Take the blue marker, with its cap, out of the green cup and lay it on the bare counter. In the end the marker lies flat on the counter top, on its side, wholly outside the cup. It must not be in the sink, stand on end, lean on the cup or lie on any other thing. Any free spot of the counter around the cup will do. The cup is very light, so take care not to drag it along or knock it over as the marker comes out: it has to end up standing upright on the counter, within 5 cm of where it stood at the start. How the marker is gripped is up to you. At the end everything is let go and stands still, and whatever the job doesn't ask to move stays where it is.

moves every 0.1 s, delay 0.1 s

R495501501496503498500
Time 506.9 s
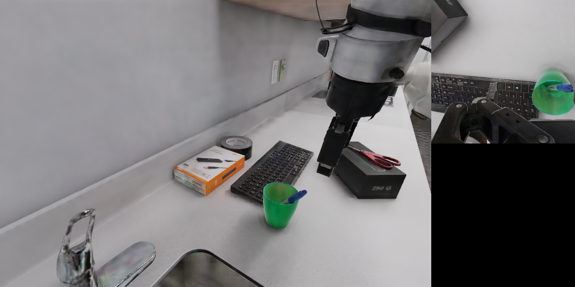C525 R553552338508596527441526424082e639450253

R491502502491505497500
R483502505486508495500
R481502507485509495500
R481501507484510494500
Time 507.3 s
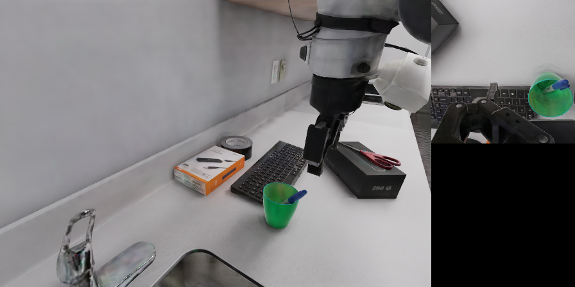C525 R549554339514598513435519426082e631451261

R481501506484510494500
R481500506484510494500
R481501506484509494500
R489500504490505497500
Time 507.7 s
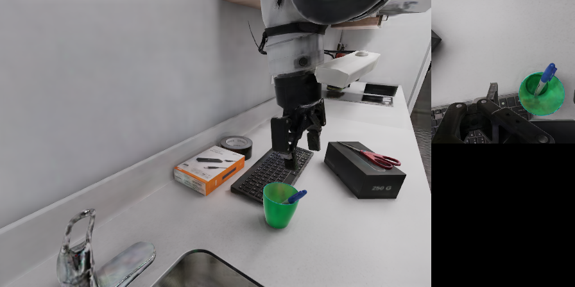C525 R541555341523597488426509433082e617456275

R490500504492505497500
R491500500492506497500
R488502503490506497500
R492504505494504498500
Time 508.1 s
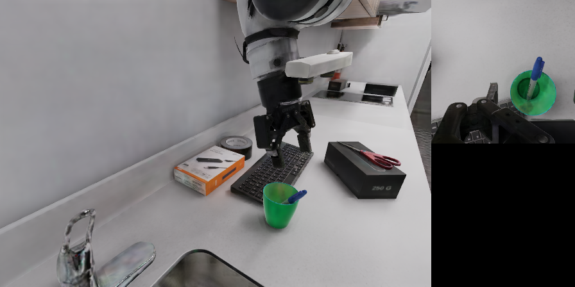C525 R537556341526593473421504439082e608462283

R496501501495503498500
R495499498495503498500
R493503500494504498500
R494506502494504498500
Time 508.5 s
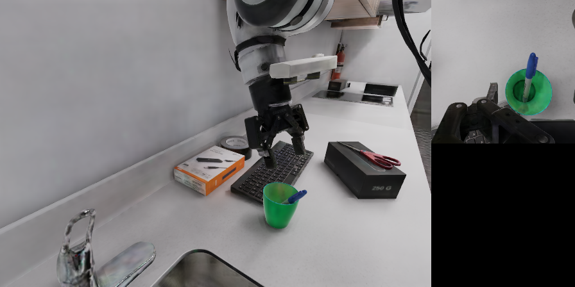C525 R535557342527589464418502442082e604467289

R495503501494504498500
R497499501497502499500
R498498501
hold
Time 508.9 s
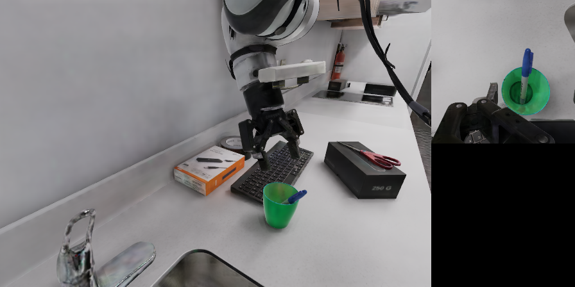C525 R533559342528586458416500446082e600472293

hold
hold
hold
R507504492500499500485
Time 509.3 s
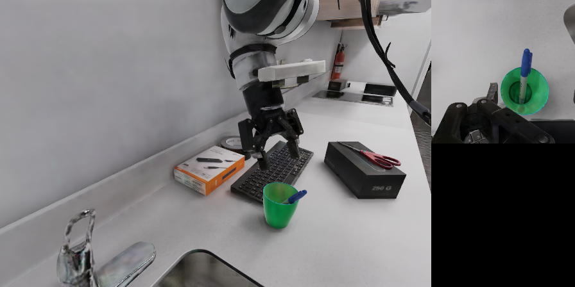C525 R533559342527586458416500446082e601471292

R514509483500497500485
R514515482500497500469
R509516487501498500479
R505514492500498500481
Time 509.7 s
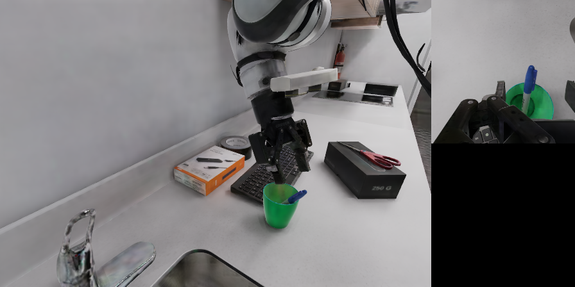C525 R538563336529586458418500443063e603467289

R504509495500499501488
R502505496501499501485
R502506497501500501487
R502508496500500500488
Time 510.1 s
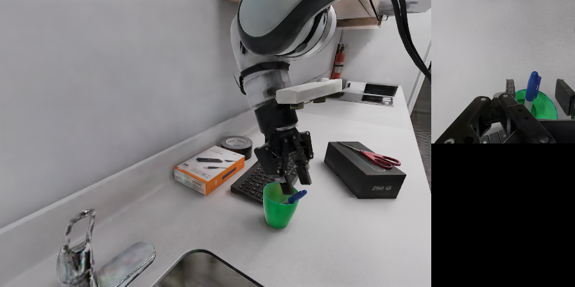C525 R539566334529586459419500442044e604466288

R502508497500500500495
R501504498
R501504497500500500494
R501505497500500500494
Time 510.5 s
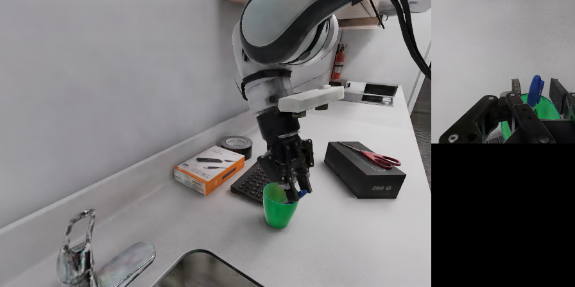C525 R540569333530586459419500442034e605466288

R501504498500500500467
R500503499500500500471
R499500500500500500475
R499500500500500501484
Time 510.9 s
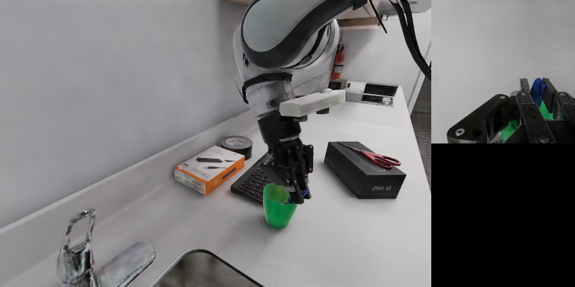C525 R541570332530586459419500442015e605466287

R499500500500500501487
R499500500500500500487
R500500499500500500487
R502493497501500501490
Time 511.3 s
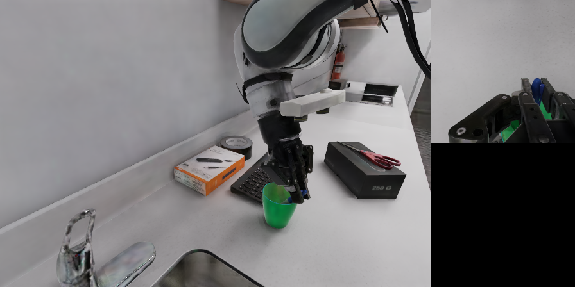C525 R541570333529586459419500442013e605465287

R503486496
R507474491505500503490
R509468488508500505490
R512470485511500508490
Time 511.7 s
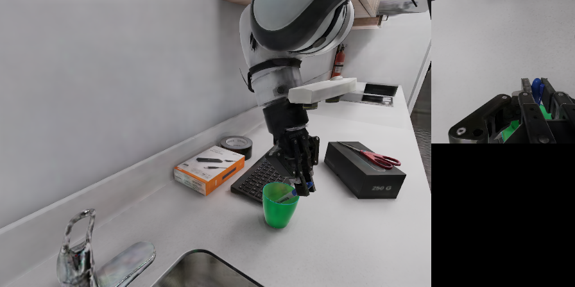C525 R542563331527589463419500442013e610461282

R512474486513500509490
R509485490512500508490
R506489492511500507490
R503496496506500503490
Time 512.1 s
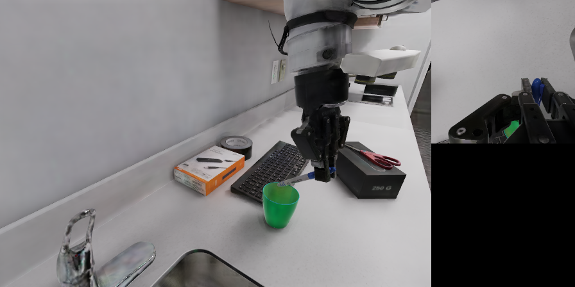C525 R546552326515596478419500442013e624452267

R502500500
R499502502
R499501502
hold
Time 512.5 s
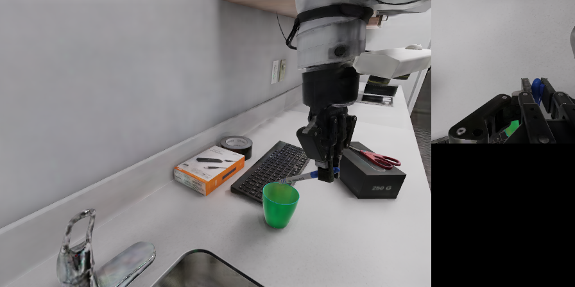C525 R546552325514597482419500442013e627451264

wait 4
R491503504502495502490
R483506507504491504490
R473511510506487505490
R470514512506484506490
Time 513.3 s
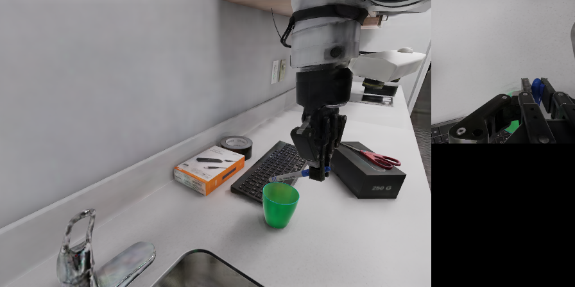C525 R542553327511599487425500434013e626452265

R469515513507484507490
R471515512506484507490
R473516511506484508490
R473517511505484508490
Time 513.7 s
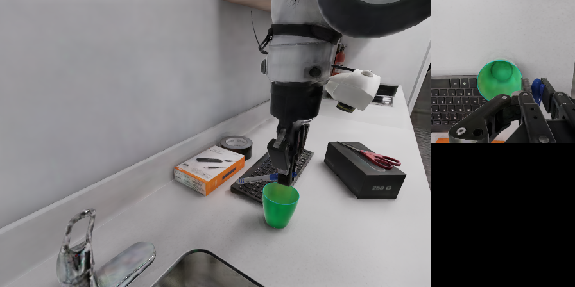C525 R529559332503600498443500418013e621453268

R475518511505484508490
R475518509504484509490
R476519508503484510490
R477520508502484510490
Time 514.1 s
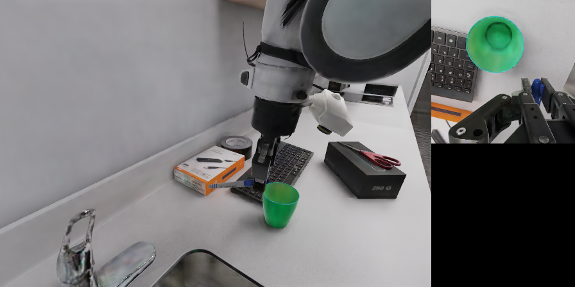C525 R519565336491599504464501407013e617455271

R477522509502484509490
R476523508502484510490
R477525508501484510490
R479526508500485510490
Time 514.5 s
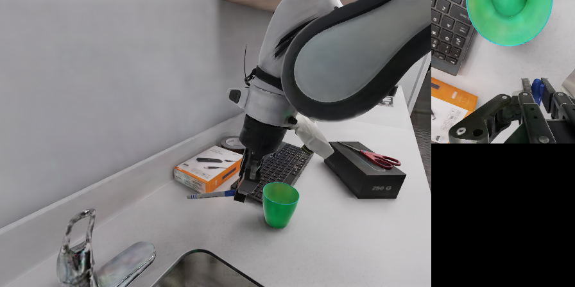C525 R510574339477597504488501401013e612458277

R482526506500488508490
R485523505500491506490
R489518502499493505490
R492514502499496504490
